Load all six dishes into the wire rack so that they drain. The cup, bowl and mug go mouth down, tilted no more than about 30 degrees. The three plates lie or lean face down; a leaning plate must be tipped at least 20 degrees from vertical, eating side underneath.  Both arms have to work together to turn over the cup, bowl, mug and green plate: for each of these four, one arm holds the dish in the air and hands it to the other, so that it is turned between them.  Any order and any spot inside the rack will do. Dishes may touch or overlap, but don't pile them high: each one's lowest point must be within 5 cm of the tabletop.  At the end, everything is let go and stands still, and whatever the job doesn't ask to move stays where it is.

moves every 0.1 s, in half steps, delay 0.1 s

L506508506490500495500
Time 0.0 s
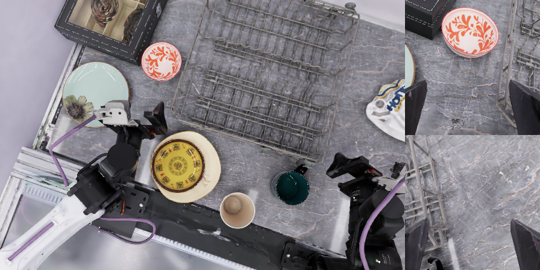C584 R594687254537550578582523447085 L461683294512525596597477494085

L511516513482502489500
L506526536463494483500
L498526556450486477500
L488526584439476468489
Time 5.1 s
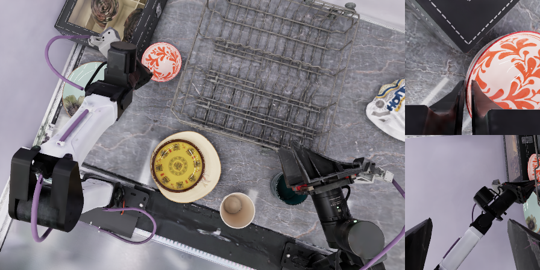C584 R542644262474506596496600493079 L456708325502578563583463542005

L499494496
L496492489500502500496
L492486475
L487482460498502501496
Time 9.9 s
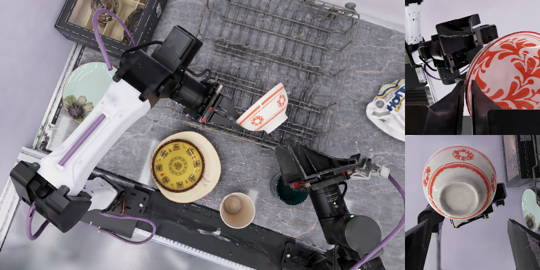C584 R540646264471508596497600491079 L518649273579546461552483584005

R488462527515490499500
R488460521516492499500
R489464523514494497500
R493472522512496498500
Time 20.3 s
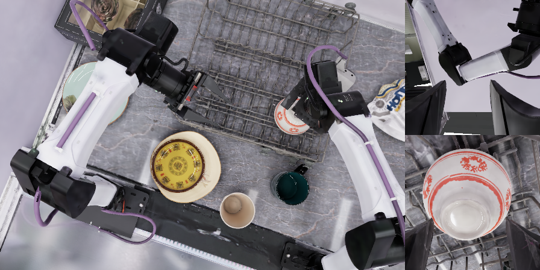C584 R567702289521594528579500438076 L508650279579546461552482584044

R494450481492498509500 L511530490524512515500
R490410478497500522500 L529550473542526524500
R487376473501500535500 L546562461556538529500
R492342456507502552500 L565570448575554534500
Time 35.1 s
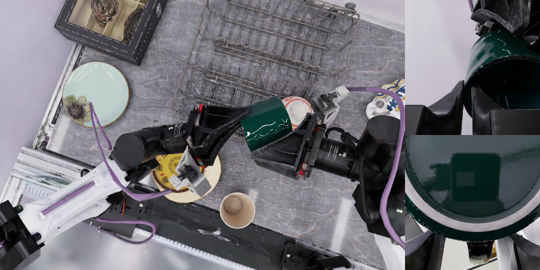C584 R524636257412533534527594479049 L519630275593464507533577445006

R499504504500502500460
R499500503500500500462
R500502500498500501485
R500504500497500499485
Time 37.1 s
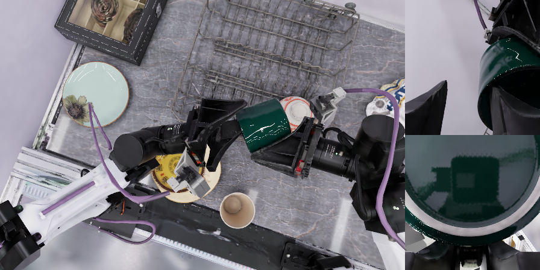C584 R524639258413536533528593475015 L519629274592462506535578447043

R499484503510498503490 L503510503492502503500
R499484503510498503490 L503510503492502503500
R499484503510498503490 L503510503494500502500
R499484503510498503490 L497514499492502503500
R499484503510500503490 L492516494493504504500
R499484503510500503490 L473528494489500506500
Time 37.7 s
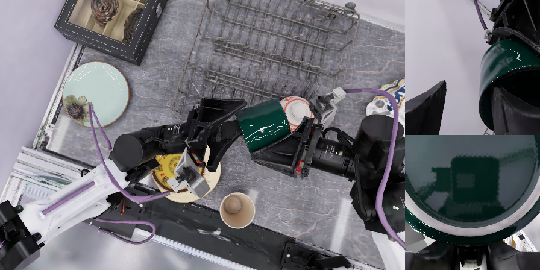C584 R524639258413536533528593475015 L519628274592462506535577447044

R499486503508500504490 L456540489486498509500
R500488500507500502490 L440572486474490515500
R500492500 L438604485459486522500
R501506504515494495490 L454642471440484535500
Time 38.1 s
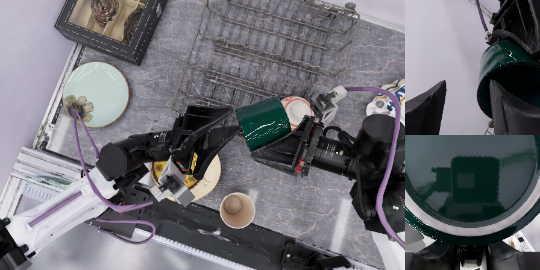C584 R524638258413534534527593477015 L511628270591460507537576447044

R501520510525490487490 L473666463426482544500
R501544527540482474490 L507680441413486561500
R500566544549478464490 L528696433408486578500
R499586566561470454490 L545702432406480597500
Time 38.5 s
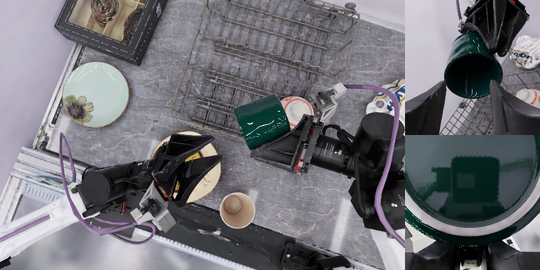C584 R524641260413535534533594488015 L506637257594469513531563429044

R500598574569466447490 L543688433414474609500
R500602576576460443490 L529664431425464614500
R501602578579456440490 L517654425433458615500
R503602577578454438490 L504640412443454612500
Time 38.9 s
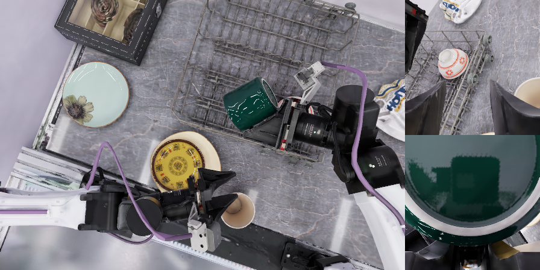C584 R523656271417544533552583519015 L518655241597519515507537407044

R506598580578452438490 L496628402450452608500
R508598580576450436490 L492606408461452596500
R509596582576448436490 L489588417469454584500
R507592582572450438490 L479570444482462565500
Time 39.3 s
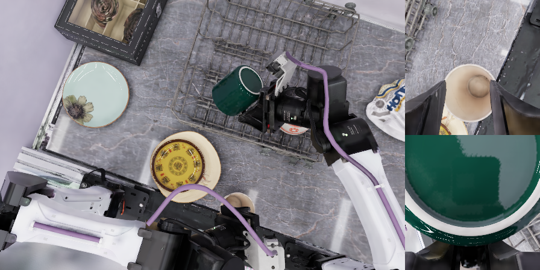C584 R522671283423555532563554556015 L528669222576564516508515401044

R505588583569450441490 L471556465490470552500
R504584575561456450490 L461540490498480537500
R501580571555460456490 L461526505503486527500
R503580552540470469490 L461522511505492520500
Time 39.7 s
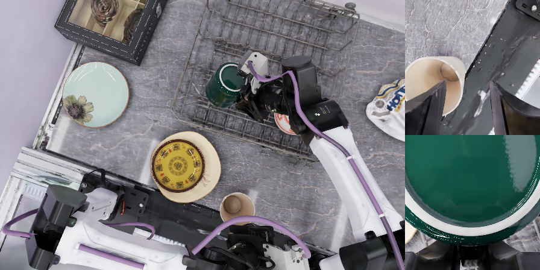C584 R522687293431565533557520580015 L530675214560578518518508402044

R500580538530478477490 L466518512506496517500
R503574520518486485490 L472516510507498515500
R503574503507492489490 L472516510507498515500
R504564494502494493490 L475514508506498513500
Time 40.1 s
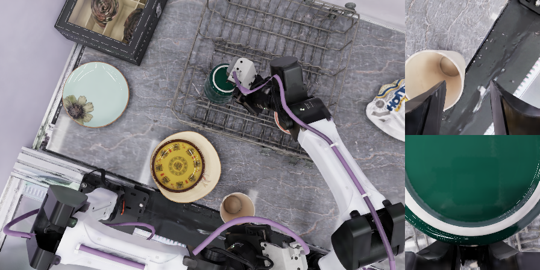C584 R522698299435567535549502587015 L528675215558580518520508402044

R504550492498496494490 L480512509506498511500
R501534491 L488508508504498507500
R500522494 L496504506
R501518491 L501500504
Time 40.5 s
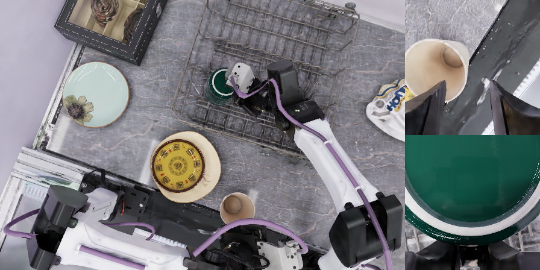C584 R522703299435568535549501587015 L525677215553582520519511403044

R502520489 L503498503
R502520487497498497490 L504498501
R502520487495498497490
R502520487495498497490
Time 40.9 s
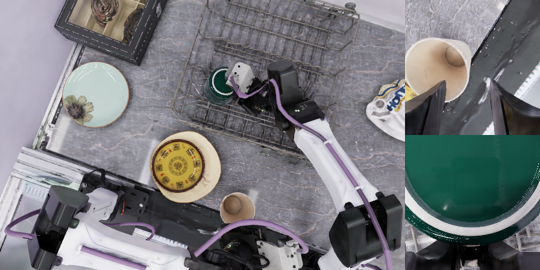C584 R522703299435567536548500587015 L525677216553582521520512403044

R501512491
R502508493
R503506495
R501504496
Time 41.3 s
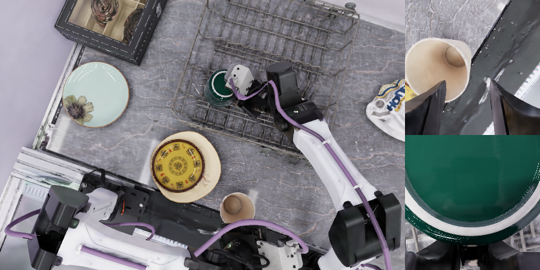C584 R523705299435568535548500588015 L525677216553582521520512403044

R501504496
R501502496
R501502496
R501502496
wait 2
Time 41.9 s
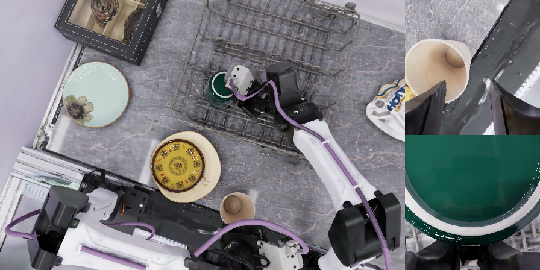C584 R523705298436568534548501588015 L525677216553582521520512403044

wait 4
R499502503 L502506499
R497504505503500501490 L508510499499502498500
R497514505 L509526501
R497524505 L506542504497502499500
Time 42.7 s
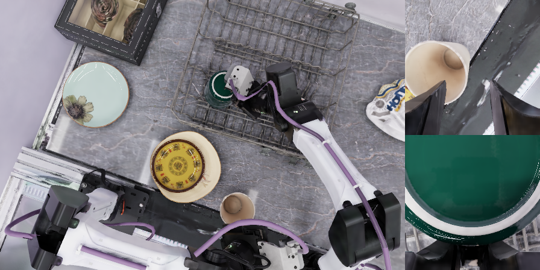C584 R523706298436569534548501588015 L526677215555581520520511403044

R498530507 L497562505
R497532510 L492568509499502504500
R497522510504500501490 L495556510
R496512514507500502490 L499546509499502503500
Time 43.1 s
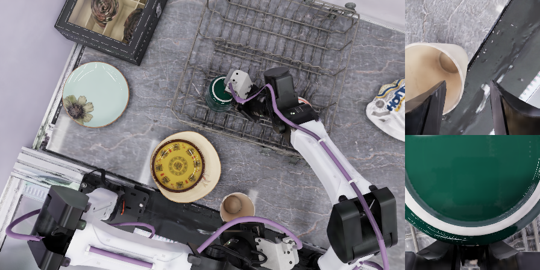C584 R523711296436570532548503588015 L526685215554582521520511403044

R495500516507500502490 L499532509
R496500514507500502490 L497526505
R498500511504500501534 L496522506
R497500510504500501534 L493518504499502504500
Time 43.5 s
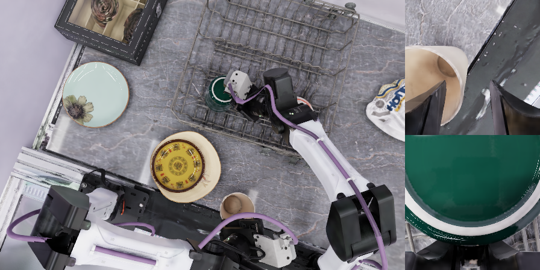C584 R523712297436570533548503588016 L526689216555581521521511403044

R497500510504500501531 L494514506499502504500
R501504502 L494514506500502506500
R501506497 L494514506500502506500
R503508495 L491514505500502506500
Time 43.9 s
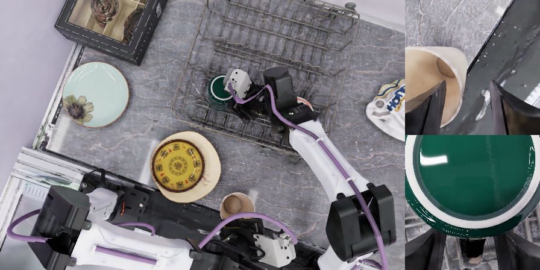C584 R522711299435568535548500588048 L526689216555581521521511403044

R503508495 L491514505500502506500
R503508495 L492512503499504504500
R503508495 L494508502
R506504492 L497504499
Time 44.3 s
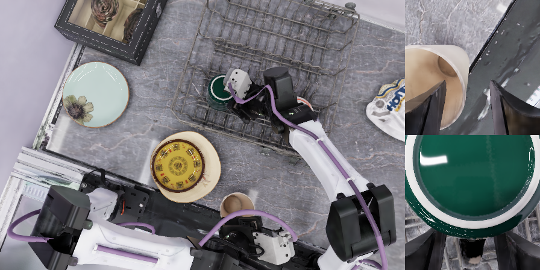C584 R522711299435568535548500588048 L525690217553582520520511403044

R506500487493500498500
R511486484493500498500 L503496497499500498460
R514470480492500496500 L502496499499500498460
R518440483494500500500 L502496499500500500468
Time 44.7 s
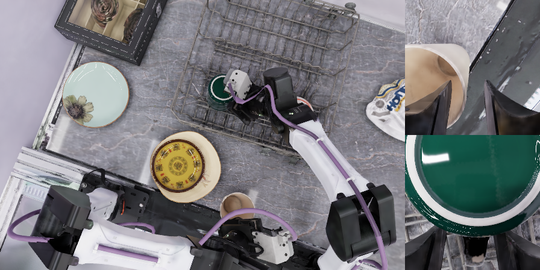C584 R523712297436569533547502588048 L525691217553583520519511402019

R519410487 L500496500500498500495
R518374492501510515500
R519348494501516523500
R529340486492534539500
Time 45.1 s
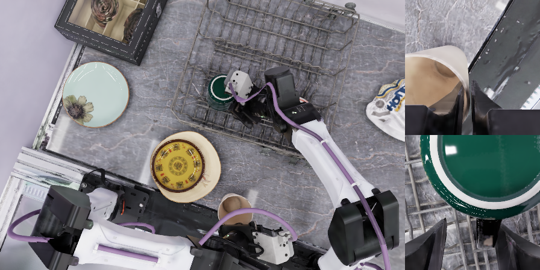C584 R524707294436571529547506588048 L525691217553583519519511402006

R535346478480548553500
R543362460465560567508 L497492503
R548380442454568577508 L495488504501498502496
R548386437447572586516 L499472503497496499496
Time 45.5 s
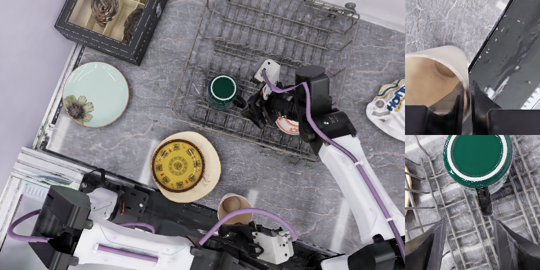C584 R529687291429559539562524575052 L525691217552583519518511402006

R546380442446574590511 L503454503494492496496
R546372449450572595517 L508436512484480484496
R549370452450572597510 L510424522475470477496
R554370452451570599516 L501422546461458467496
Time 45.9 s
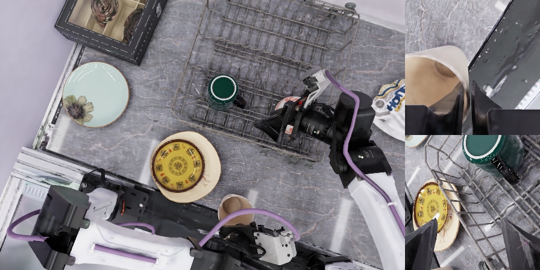C584 R538675281427544552566565539071 L526687217553583520522509403006

R559372455452568601510 L496414563450448458496
R563378455456566601508 L488418578439442451496
R567386454458564601500 L484430584433442447496
R564398459466556592500 L481440589434442442496
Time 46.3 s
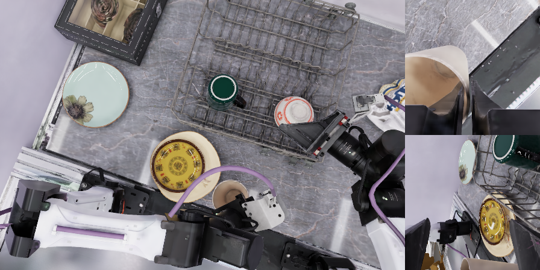C584 R547660273433526569538593501084 L523677230561577519547484413006

R560408465473550583500 L480440591435442440496
R549428477482538565500 L481430595442438433496
R539450485487530549500 L483418601447434429496
R528468497492520532500 L491408598454432427496
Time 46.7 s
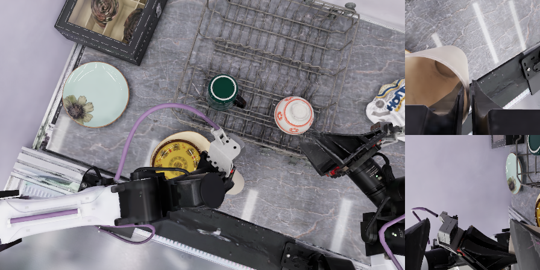C584 R554649266441514580502599484084 L515672249570567524566451443006

R522480503496516518500 L497402598458432426496
R519488506498512511500 L514392592460436420496
R516492505500512506500 L525384593462440414496
R516492505501512504500 L541374590466454406496
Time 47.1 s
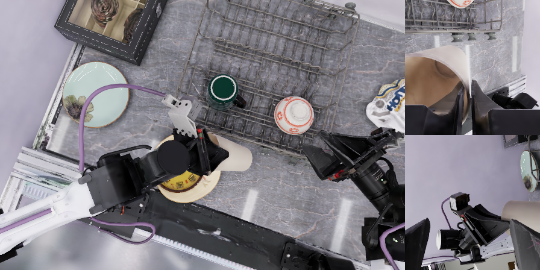C584 R555647265443512581492598480084 L511663265575551542563425480006

R516492505503510503500 L549364589470466398496
R514494504503510501500 L553362581479490395496
R510494503503506501500 L554366573488510396496
R505498503 L543386553506534411496
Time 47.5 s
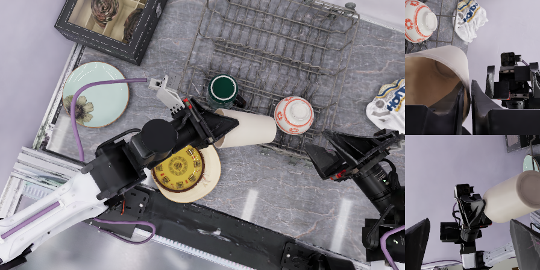C584 R557646266446511583490598481084 L515652280579530553533406504006

L534396531521552423496
L522406501542566444496
L511414477556574460496
L505418454566570476495
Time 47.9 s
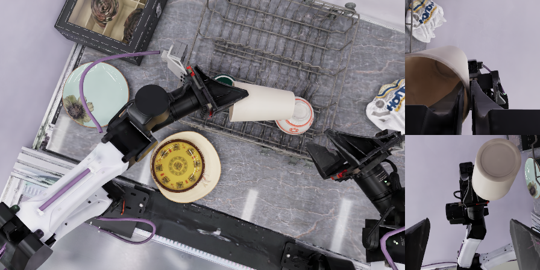C584 R557645266447510584489598482084 L520648293590508543507400503006

L504416442571566485496
L502412442567552486496
L500418451559540486496
L497444465543526490496
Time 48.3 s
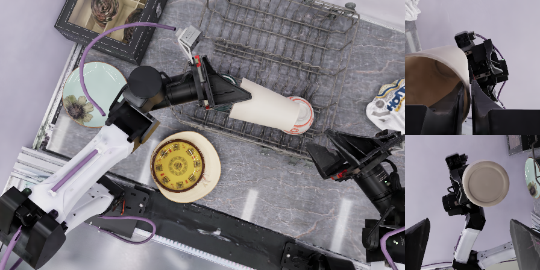C584 R557645266447510584489598482084 L522641289598496518500402482006

L496462476531516492496
L497472484523510492496
L496472489518508492495
L495472491516506492496
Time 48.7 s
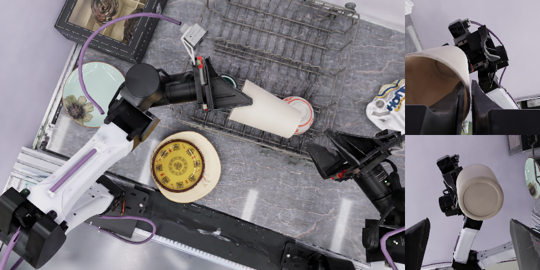C584 R557645266447510584489598482084 L522639287599495511498403474006

L496472493516506492496
L496472495516504492496
L499476496513502494496
L499486496507500496496
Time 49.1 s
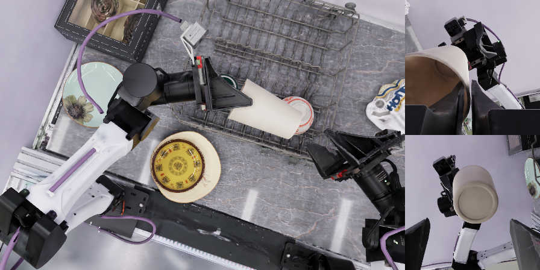C584 R557646266447510584489598481084 L521637286599492508495405469006

L499496498
hold
hold
hold
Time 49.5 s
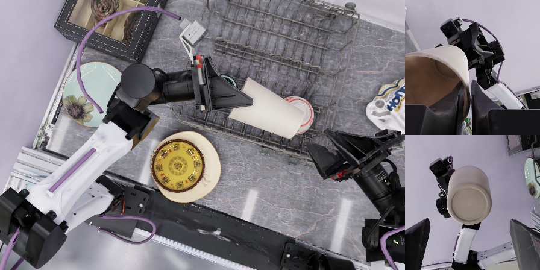C584 R557646266447510584489598481084 L521635286599490508493406466006

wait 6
R495496504503500501500
R491492510504500501500
R477492520505498503500
R465490527506496504500
R450490532506494504500 L500504500
R450484534508496504500 L501506502
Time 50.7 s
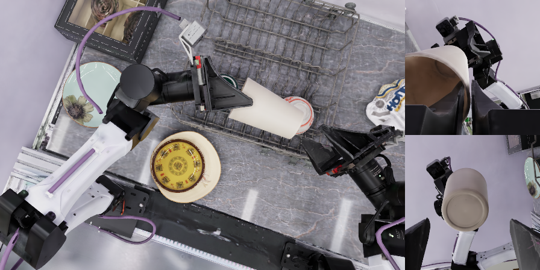C584 R555647269445510583489597481084 L521635286599490508493406466006

R463476527510498503500 L501506502
R470468525510500503500 L501504502
R474462522511502502500
R470458518511502502500
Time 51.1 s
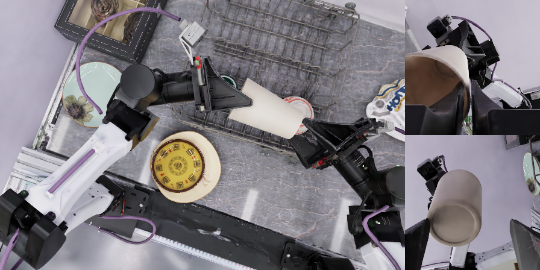C584 R549650272443512581488597478084 L521635286599490508493406467006

R475458515513500502500
R471458508511496502500
R466458505513492502500 L502500493
R461458505511490501500 L501500491500506500496
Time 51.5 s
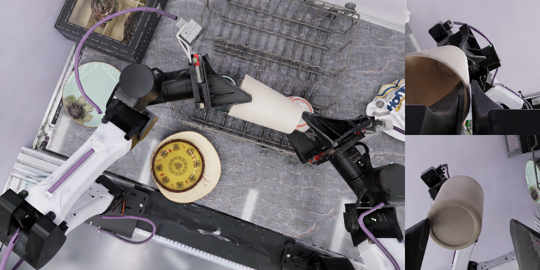C584 R548650275447511584487597479084 L521635288599490512494406467006

R458458501511488501500 L502500489500508500496
R455458498513488500500 L504500486500508500496
R452460495511486501500 L505500484500510500496
R453460493513484500500 L506500481500510500496
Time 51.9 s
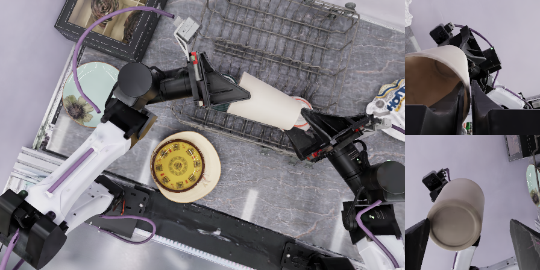C584 R548650277449512585486597479084 L520635289599490513495406467006

R455458492513482500500 L507500478500510500496
R456458488513482500500 L507500478500512500496
R456458488513482500500 L507500477501512502496
R455458486513482500500 L509502476501512502496
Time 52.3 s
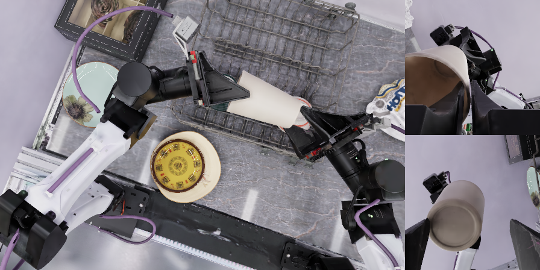C584 R548650278450512586486597479084 L520635290598490514495406467006

R455458486513480500500 L509500476501512502496
R455458486513480500460 L509500476500512500496
R455458486513480500460 L509500476500512500496
R454462484513480500460 L509498476502512499496
